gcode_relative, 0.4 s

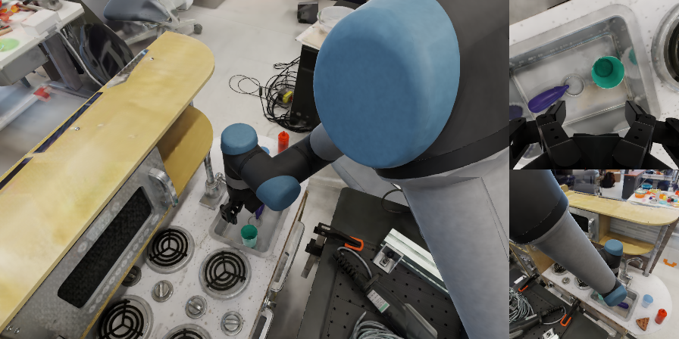R 580 -148 49, -1 1 -100, 30 95 1, 70. Camera 367 231 803, 26 -55 -79, -90 -43 0

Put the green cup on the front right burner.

G91 G1 X-19.8 Y19.7 Z10.2 A0.7 B2.2 C-29.7 S70.0
